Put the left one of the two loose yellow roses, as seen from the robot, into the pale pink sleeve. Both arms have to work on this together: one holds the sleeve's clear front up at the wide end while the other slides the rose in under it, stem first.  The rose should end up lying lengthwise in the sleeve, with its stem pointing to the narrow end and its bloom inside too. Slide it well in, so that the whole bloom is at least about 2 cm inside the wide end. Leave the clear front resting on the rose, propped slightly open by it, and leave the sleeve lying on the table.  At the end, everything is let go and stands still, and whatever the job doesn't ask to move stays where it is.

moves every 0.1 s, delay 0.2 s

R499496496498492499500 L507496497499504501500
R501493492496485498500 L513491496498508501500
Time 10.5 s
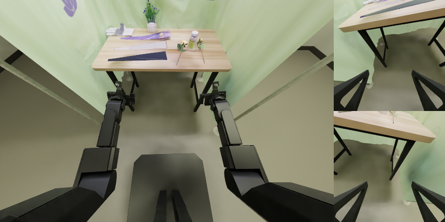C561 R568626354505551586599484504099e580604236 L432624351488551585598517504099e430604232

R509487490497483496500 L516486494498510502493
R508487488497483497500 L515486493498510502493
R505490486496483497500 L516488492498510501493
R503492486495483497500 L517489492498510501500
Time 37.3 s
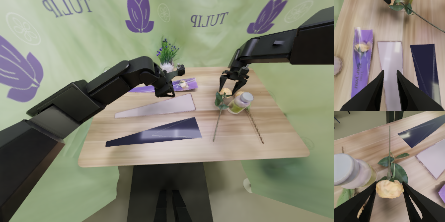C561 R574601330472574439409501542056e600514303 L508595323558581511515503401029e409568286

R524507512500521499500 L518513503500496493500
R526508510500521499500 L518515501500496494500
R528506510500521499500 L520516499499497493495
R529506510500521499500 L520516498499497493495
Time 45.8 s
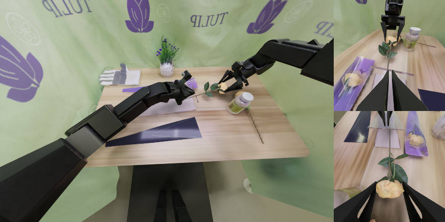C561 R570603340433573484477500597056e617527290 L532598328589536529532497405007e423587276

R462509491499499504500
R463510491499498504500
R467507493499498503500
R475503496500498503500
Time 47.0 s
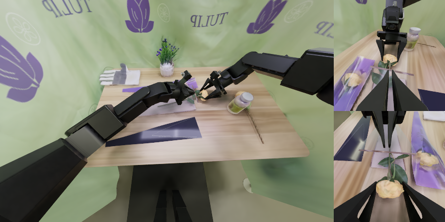C561 R547610333429569482476501597056e613535292 L532598328589536529532497405007e423587276

R488501498
R490500499
R493499500
R494499500
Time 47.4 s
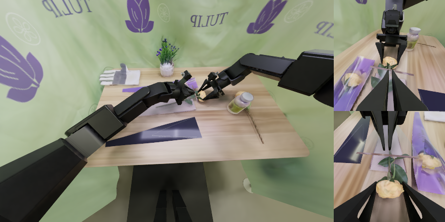C561 R545611332429568481475501597056e613536292 L532598328589536529532497405007e423587276

R494499500
R494499500
R494500500
R496499500
hold
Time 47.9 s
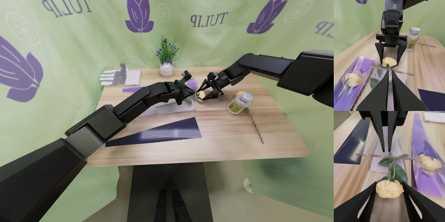C561 R544611332429568481475501597056e612536293 L532598328589536529532497405007e423587276

hold
hold
R490501497
R479501495500500501500
R472502491
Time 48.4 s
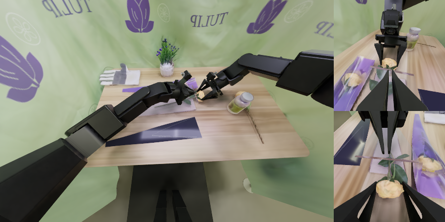C561 R543611332428567482476500597056e612537293 L532598328589536529532497405007e423587276

R472502491
R481503493
R490504495
R497505497
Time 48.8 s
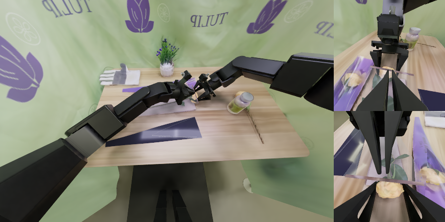C561 R534611331428567482476500597056e610538294 L532598328589536529532497405007e423587276

R499503498
R500502499
hold
R500502499500500500521
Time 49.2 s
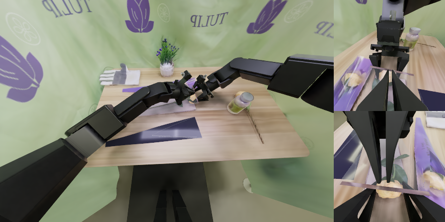C561 R532612330427566481475500597056e609539295 L532598328589536529532497405007e423587276

R500502499500500500521
R500502499499500500515
hold
hold
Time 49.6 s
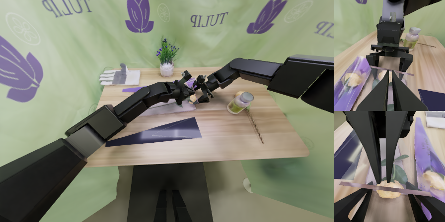C561 R531612329427566482475500597075e609540295 L532598328589536529532497405007e423587276

hold
hold
R510499502499500506500
R519498505498500511500
R527501508497503510500
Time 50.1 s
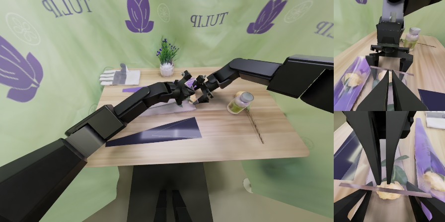C561 R531612329427566481475500597075e609540295 L532598328589536529532497405007e423587276

R530503512497504509500
R523503509498503506500
R515504507498504503500
R507501503499502502494
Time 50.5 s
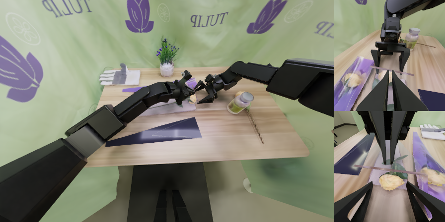C561 R537612330417550476472500596075e609542294 L533598328589535529532497405007e423587276

R506503502500501499494
R506502502500501498488
R506501502500501499488
R506501502500501499488e503502496
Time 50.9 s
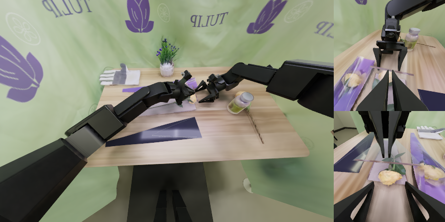C561 R539612331415547477474500597068e609543294 L533598328589535529532497405007e423587276

R504501502501501499488e503503497
R501499502501501501488
R501499500500500500488
R501499500500500500488
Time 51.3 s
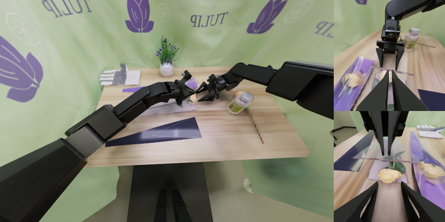C561 R539613331416548477474500597051e609543293 L533598328589535529532497405007e423587276

R501499501500500500488
R501499500500501500488
R501500500500501499488
R501499500500500500492
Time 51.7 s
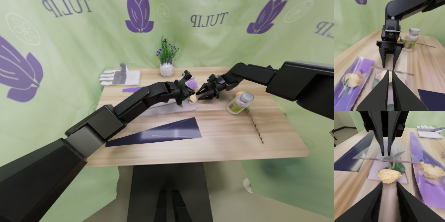C561 R539612331415548477474500597031e609543293 L532598328589535529532497405007e423587276

hold
hold
hold
hold
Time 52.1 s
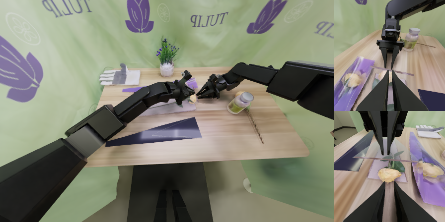C561 R540612332415548478475500597019e610543293 L533598328589535529532497405007e423587276

R491500497
R483500496
R485497495
R484497495
R483497496
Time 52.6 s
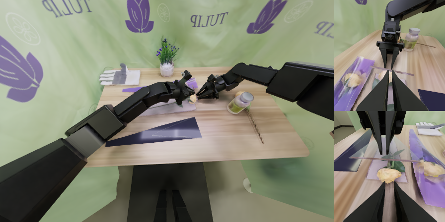C561 R539613331416550479476501597019e610544293 L532598328589535529532497405007e423587276

R481497495
R483497494
R486497496
R487497496
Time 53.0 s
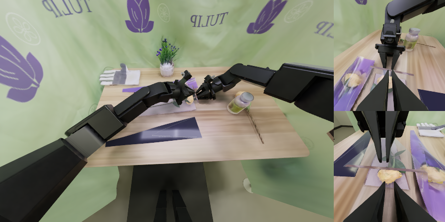C561 R535613330416550479476501597019e609545293 L532598328589535529532497405007e423587276

R486497496
R486497495
R488498496
R491498497
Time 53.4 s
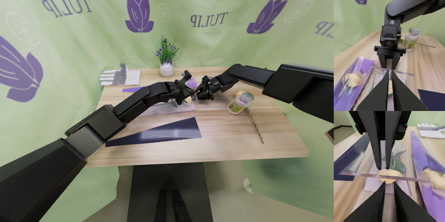C561 R532613330416550479476501597019e609545293 L532598328589535529532497405007e423587276

R493498498
R494497498
R494497498
R494497498
R495498498
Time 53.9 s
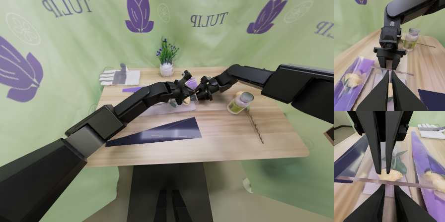C561 R530613329416550479476501597019e608546293 L532598328589535529532497405007e423587276

R497498499
hold
hold
hold
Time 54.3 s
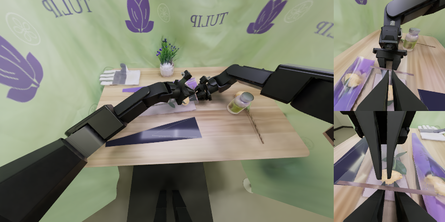C561 R529613329416549478475500597019e608546293 L532598328589535529532497405007e423587276

R509499502
R518499504
R532499510 L501500500
R540496517 L501502500500500501500
R536498518501504497500 L500502500
R535489522502504497500 L500505501500500502500
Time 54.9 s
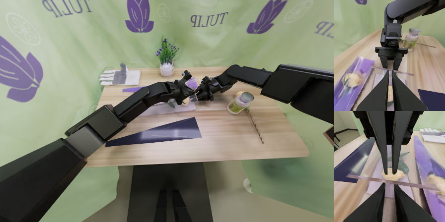C561 R533612327415546474471501596019e608546293 L532598328589535529532497405007e423587276

R534483521 L501508501500500503500
R532485521502503497500 L501508502500500503500
R530478521502504497500 L502509501500500504500
R528472516501502497500 L503509500500500504500
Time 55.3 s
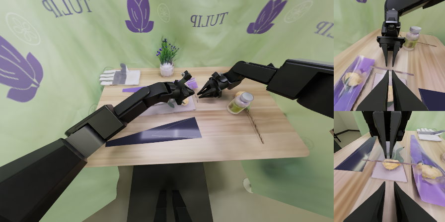C561 R541610331415545474472501596019e609543294 L532599328588537529532497405007e423587276

R522478515502502497500 L504506499
R516482514503502498500 L505503499
R513488507 L504503500500501501500
R512491507501502498500 L504502500500501501518
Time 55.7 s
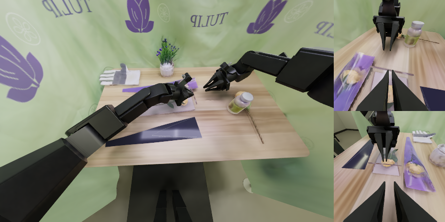C561 R548602337415546476473501596019e611536294 L532602328587540529533498405007e423587276

R511491508502502498500 L503502500500500501517
R510494506501502498500 L504500499500500501513
R509495506 L504500499
R509495506502502498500 L505498499
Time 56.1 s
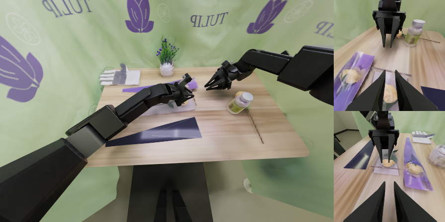C561 R549600337415546476473501596019e611535294 L532603328586541529533497406022e423588276

R509495507502502498500 L503499499
R507495505
R504497503 L499493501
L497486500
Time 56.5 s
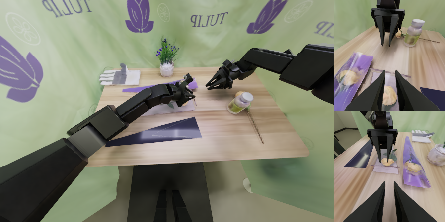C561 R551600338415548477474501597019e612534294 L533603328587541528532497405023e424588277

L493475500
Re498493503 L491468500
Re497492504 L488469502
L486478505
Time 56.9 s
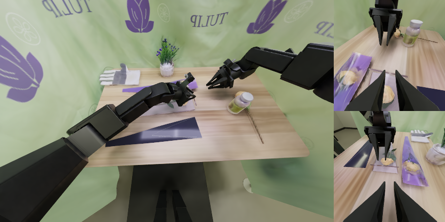C561 R551599338415548478475500597019e612534294 L533600326586543527531497405023e424587277

L487483504
L488485503
R499502499 L488484504
L488486505
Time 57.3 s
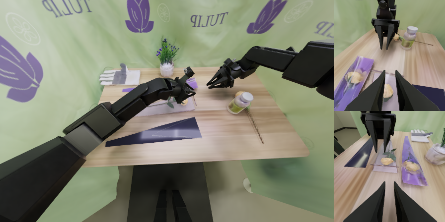C561 R552599338416549478475501597019e611532294 L531594326586543527531497405023e422586277

L489486504
L488487504
L488487504
R499498500e497493503 L489489504
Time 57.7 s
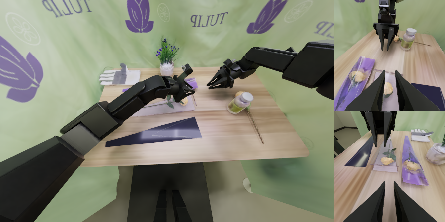C561 R552599338416549478475501597019e611532294 L529591326586542527531497405023e420585277

Re497494503 L492491504
L493493504
R499499501 L494493504
L494493504
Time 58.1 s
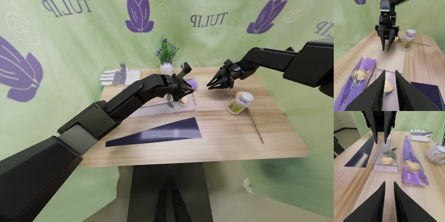C561 R552600338416549478475501597019e611531295 L528590325586542527531497405023e419584277

L494493504
L495495503
L497498502
hold
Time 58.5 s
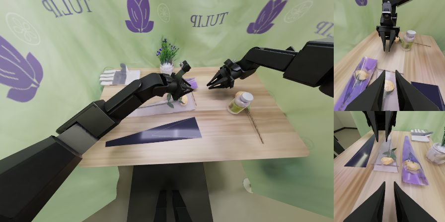C561 R552599338416549478475501597019e611531295 L527588326586542528532498405023e418584277

hold
hold
hold
hold
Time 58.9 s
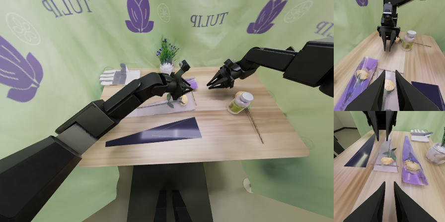C561 R552599338416549478475501597019e611531295 L526588326586542528532498405023e418584277

hold
hold
hold
hold
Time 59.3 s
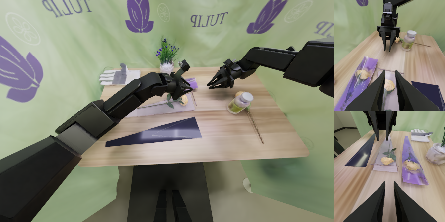C561 R552599338416549478475501597019e611530295 L526588327586542528532498405023e418584277

hold
hold
hold
hold
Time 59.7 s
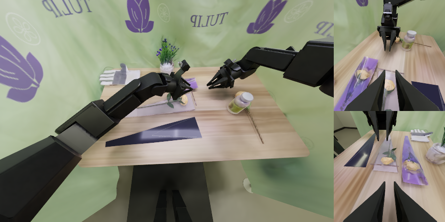C561 R552599338416549478475501597019e611530295 L526588327586542528532498405023e418584277

done
